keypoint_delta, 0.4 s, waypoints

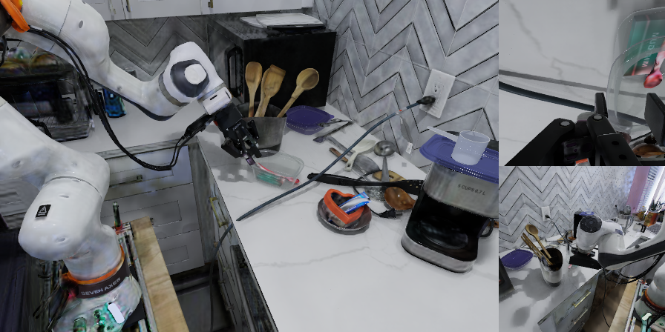R 10 476 725, 54 81 -24, 54 -11 84, 35. Camera 574, 0 57 82, 100 1 0

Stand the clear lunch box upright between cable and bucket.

R472531505553443472556432479
